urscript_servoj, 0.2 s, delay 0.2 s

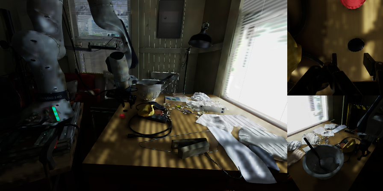R joints -9 12 13 -155 95 166 -141, 373 27 36, 22 31 -92, -79 61 2, 50. Camera 182 -676 324, 38 88 -28, 92 -40 2
servoj([-0.1517, 0.2037, 0.2299, -2.7058, 1.6631, 2.9008, -2.4593])
rq_move(110)

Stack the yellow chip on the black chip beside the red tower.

servoj([-0.0623, 0.0420, 0.1234, -2.7029, 0.7579, 2.9187, -1.3880])
rq_move(133)
